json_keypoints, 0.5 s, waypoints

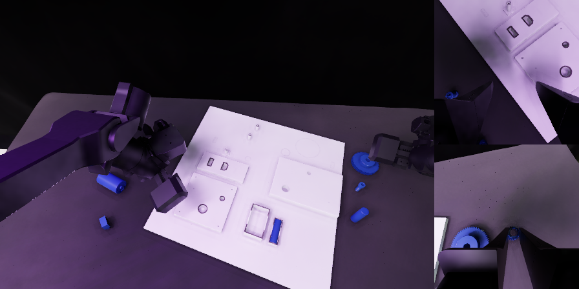R 492 -392 39, 55 -16 -82, -28 -96 0, 14. L 412 146 54, 26 -32 -91, -82 -56 -3, 60. Camera 153 27 540, 58 4 -82, 6 -100 0
{"right": {"points": [426.4, -372.9, 138.0, 496.6, -376.0, 39.3, 487.1, -408.1, 39.2]}, "left": {"points": [380.7, 184.3, 163.1, 378.7, 123.1, 52.5, 444.7, 168.2, 55.2]}}

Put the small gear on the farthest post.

{"right": {"points": [426.2, -372.8, 137.8, 495.9, -377.3, 39.0, 487.2, -406.5, 38.9]}, "left": {"points": [336.3, 317.4, 155.3, 377.0, 253.2, 54.2, 412.0, 325.0, 54.3]}}
